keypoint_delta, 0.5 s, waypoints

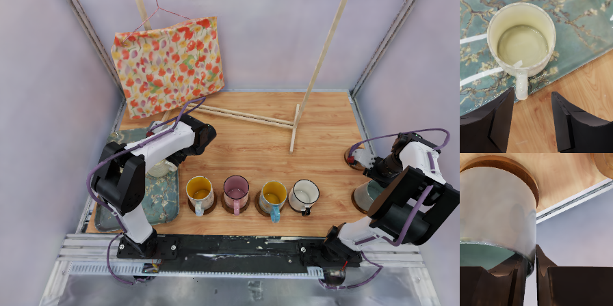R 524 760 321, 6 99 10, 50 -12 86, 9. L -229 721 426, -75 58 33, 36 -6 93, 42. Camera 856, -1 86 51, 100 2 0

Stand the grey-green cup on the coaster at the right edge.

R500504500505498508496500491 L500516495491499489494491497
